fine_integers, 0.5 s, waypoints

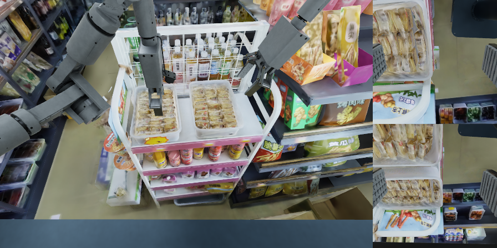R 505 -187 296, -3 42 -91, -100 -5 0, 81. L 449 79 268, -1 0 -100, -100 -4 1, 81. Base. Head 0 52. Camera 56 -6 666, 62 0 -79, 0 -100 0
50488,-18676,29619,-20326,19362,4574,8060,44871,7907,26779,22652,-21697,-98,8060,0,0,0,-1,9017

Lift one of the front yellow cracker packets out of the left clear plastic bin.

50484,-18679,29611,-20327,19358,4571,8060,44868,7898,26782,22632,-21708,-97,8060,2042,-1491,228,-1,9006
